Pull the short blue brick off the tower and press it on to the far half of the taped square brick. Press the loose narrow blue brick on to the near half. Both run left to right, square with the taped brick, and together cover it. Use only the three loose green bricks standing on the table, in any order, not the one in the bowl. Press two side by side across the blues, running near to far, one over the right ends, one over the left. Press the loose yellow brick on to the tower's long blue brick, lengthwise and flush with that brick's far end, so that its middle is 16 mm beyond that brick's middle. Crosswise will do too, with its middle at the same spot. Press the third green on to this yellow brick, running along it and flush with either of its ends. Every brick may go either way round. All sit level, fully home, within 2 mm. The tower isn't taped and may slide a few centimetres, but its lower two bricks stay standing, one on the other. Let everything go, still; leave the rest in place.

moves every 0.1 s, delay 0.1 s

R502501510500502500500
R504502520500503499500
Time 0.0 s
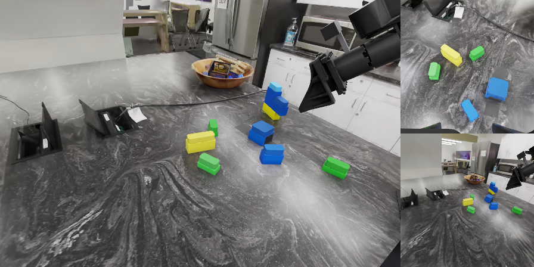C535 R567557371435566539554504584074

R506504533500506499500
R506506542499508498500
R503509534499506498500
R503510534498506497500
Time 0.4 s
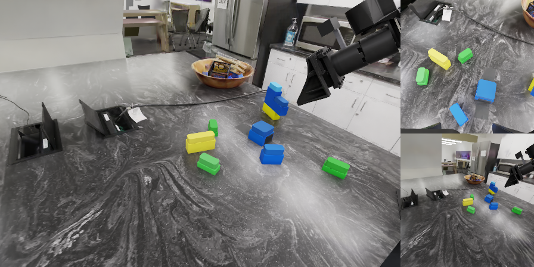C535 R571558382440566545562503578074

R503510536498507498500
R505509543498510498500
R507512546498512497500
R507513545498512497500
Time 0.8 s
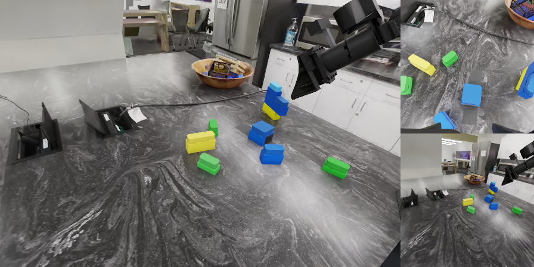C535 R573559394446568549569503572074

R507513546498513497500
R508513547498515497500
R510513548497516497500
R510513548497517497500
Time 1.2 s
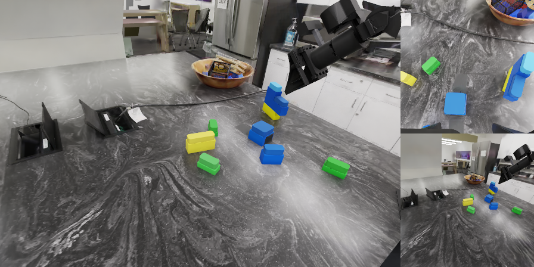C535 R574562407454570554578503563074

R512514548497517497500
R513516546496518497500
R514518545495517497500
R515520544494517496500
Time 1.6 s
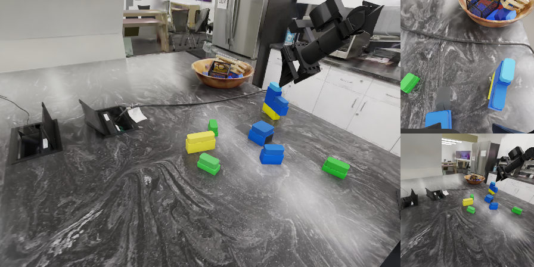C535 R576563421461570560585503552074

R516522542494516496500
R516523539493516495500
R514521524493512496500
R513521520493510496500
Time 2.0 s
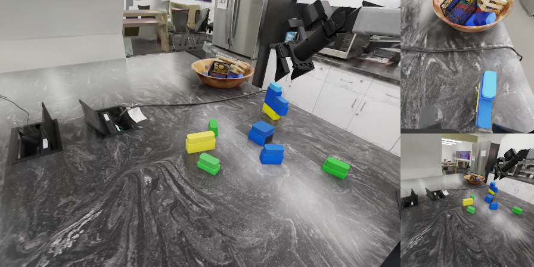C535 R579565438471571565593503538074

R513521516493509496500
R512520518493508496500
R513522517493508496500
R513522511493506496500
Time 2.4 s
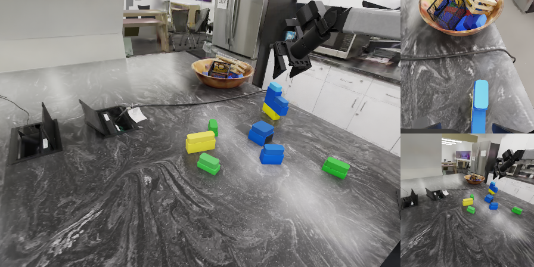C535 R580565443475571566594503533074

R512522507493505496500
R510520506494505496500
R509520507494505497500
R509520507494505497500
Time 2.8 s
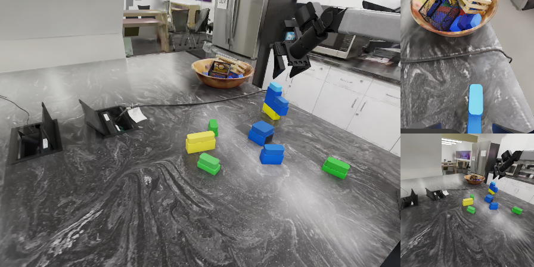C535 R581566447477572566595503530074

R510521507494505496500
R510521506494504496500
R509521503494504496500
R509520501494503497500
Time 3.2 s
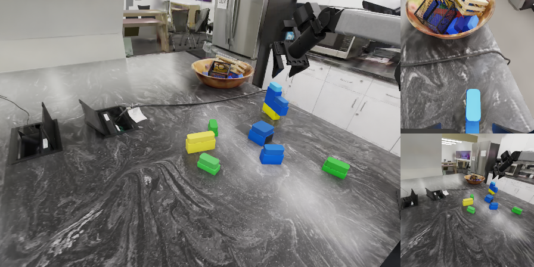C535 R582567450479572566596503528074

R508519499494503497500
R508519499494503497500
R508518499494503497500
R507519499494503497500
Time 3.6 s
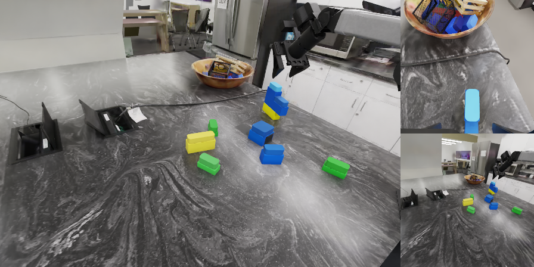C535 R582567450479573566596502528074

R507517499495502497500
R505512498496502498500
R503505499
hold
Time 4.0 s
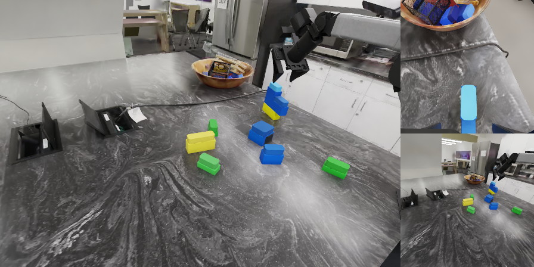C535 R584572449482576562597501526074

hold
hold
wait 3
R499502506501500500480
R498506510501500500480
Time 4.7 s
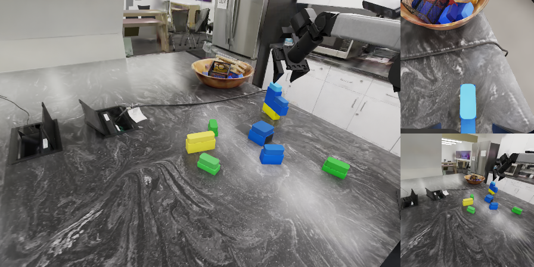C535 R584572449483577562597501525063

R498508515501500500492
R498509518501499500510
R497512516
R497514512
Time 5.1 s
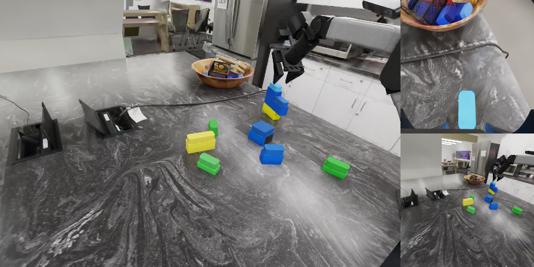C535 R584575454483577562597501524053

R497510507
R495511508
R495514508
R496517508
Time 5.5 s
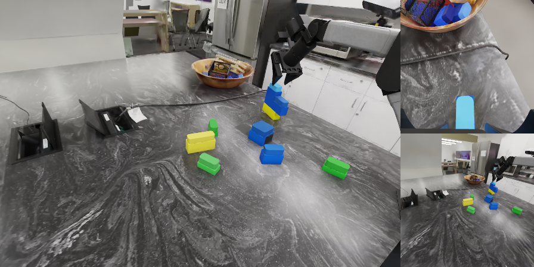C535 R583577456483576563597502524053

R496519506
R497516505
R497514504
R497513505
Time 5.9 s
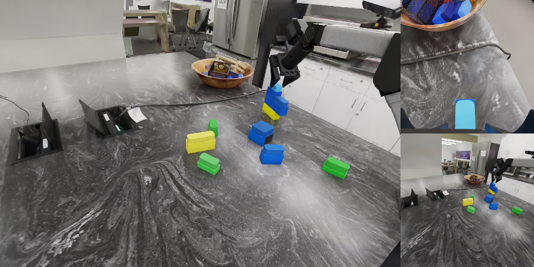C535 R583580457484576563597501524053

R497514505
R497513505
R497512504
R498510503
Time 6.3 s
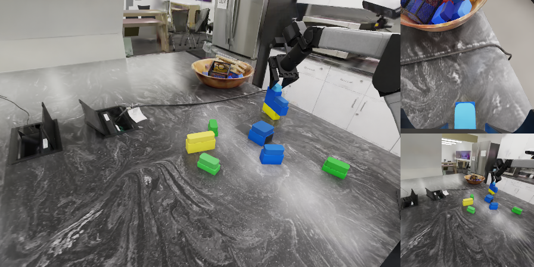C535 R583582458483576563597501524053

R498508502
R498508501
R498508501
R498508501
R498506500
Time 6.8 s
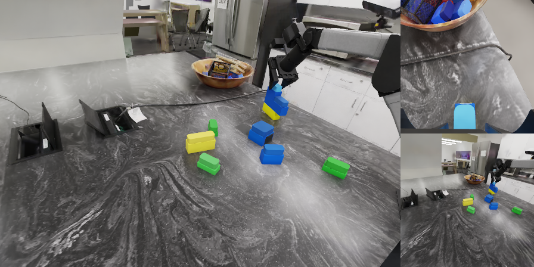C535 R583583458484576563597501524053

R498503500
R498501500
hold
hold
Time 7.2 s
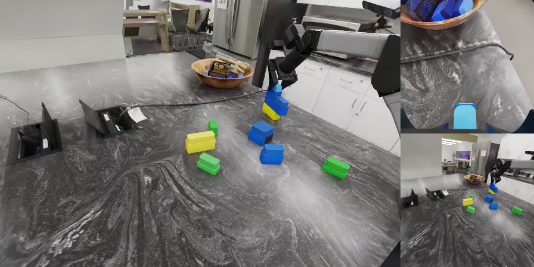C535 R583584458483576563597501525053

hold
hold
R500500500500501500460
R500500500500501500460
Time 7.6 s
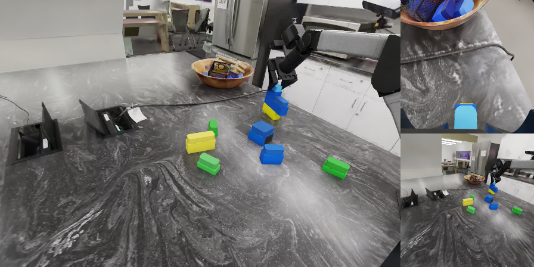C535 R582584458483576563597501526041

R500501500500501500460
R500500500500501500473
R500500499500500500473
R500500500500500500473
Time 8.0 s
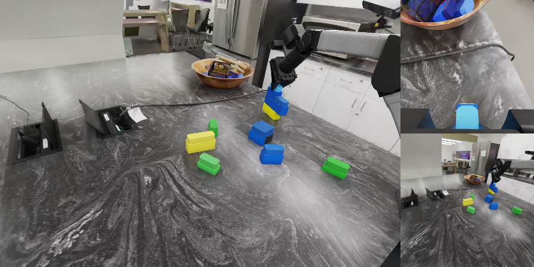C535 R582584458482576563597501526028

R500498499
R501495499
R501491499
R501487499
R501483499
R501479499
R501474498
R502472497
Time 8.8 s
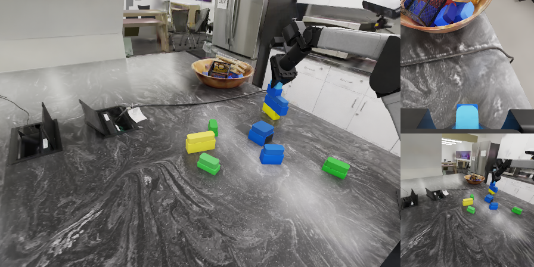C535 R582580459482575563597502526028

R501471491500498500490
R501471484499495499490
R498480474498487498490
R493479468500480498490
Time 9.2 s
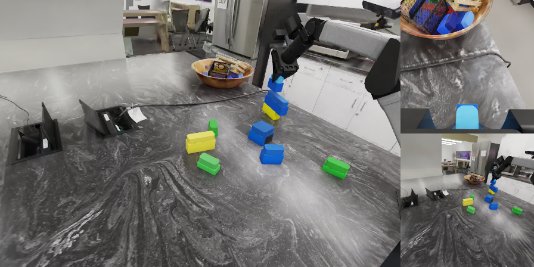C535 R582576458481576562596501528028

R489478465502475499490
R486472469505472501490
R482468476508471504490
R480469478509470504490
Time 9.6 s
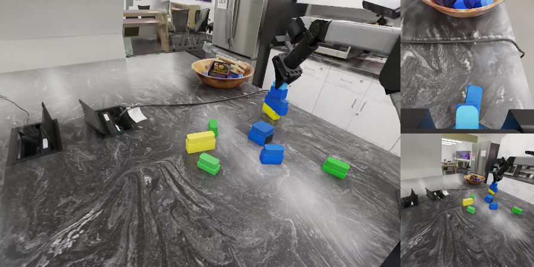C535 R582578448471580552588501548028

R480474477508469504490
R481476477508468503490
R481478477508468503490
R482478477508468503490
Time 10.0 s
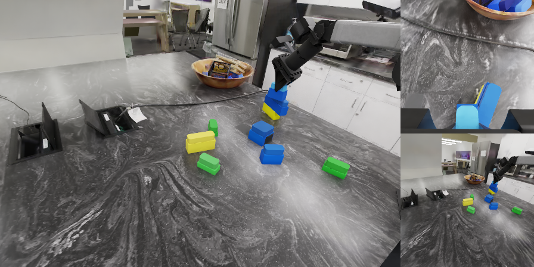C535 R579579442457579543572501570028

R483478477507468504490
R483477476507468504490
R485479474506468503490
R488482471505469502490
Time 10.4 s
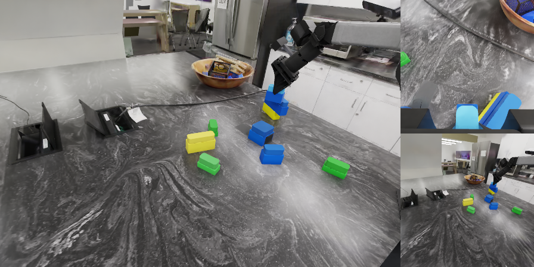C535 R575579438445577531550500587028

R488484469505469502490
R489485468504469502490
R489486467504468502490
R488486467504468502490
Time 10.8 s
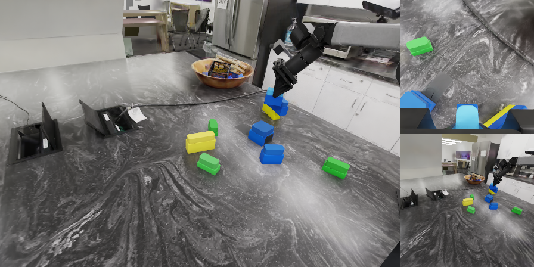C535 R573580433438577516524499597028

R488487468504468502490
R487488469504468502490
R487490471503469502490
R487495472502469502490
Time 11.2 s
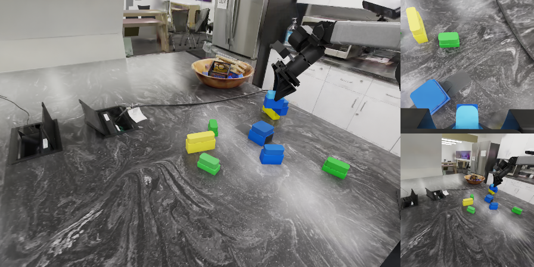C535 R570579426435576500496496600028

R489501470501469501490
R490504468500469501490
R490504467501469501490
R489501469501471502490
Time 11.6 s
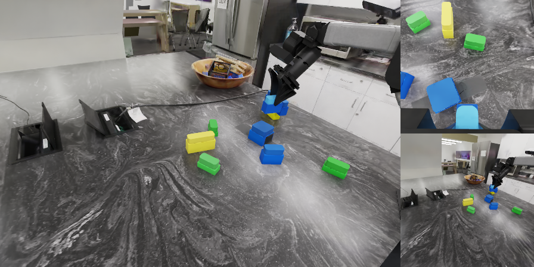C535 R567583419438576482469496595028

R490498475501477502490
R491496479501481502490
R493496482501484503490
R493496483501486503490
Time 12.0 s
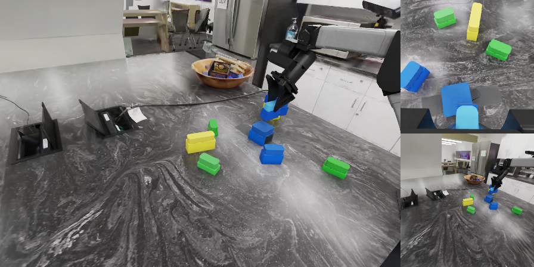C535 R566585413442576471451496587028

R493496485501488502490
R493498485501490502490
R493499486500490502490
R494501486500491502490
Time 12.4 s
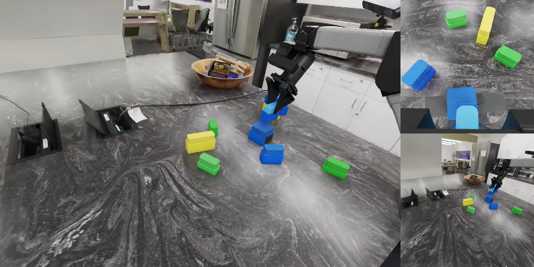C535 R564585411445576467443494582028

R495500487499492501490
R495499489499494501490
R496497491499496501490
R496496492499497501490
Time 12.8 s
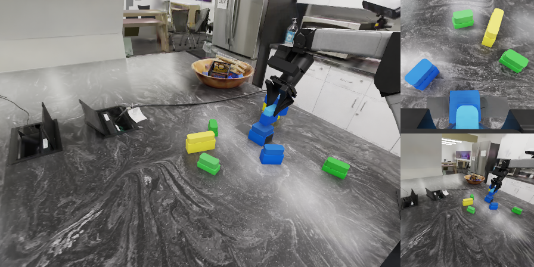C535 R564586410446576465439494579028

R497495493
R497495493
R497495494
R497495496
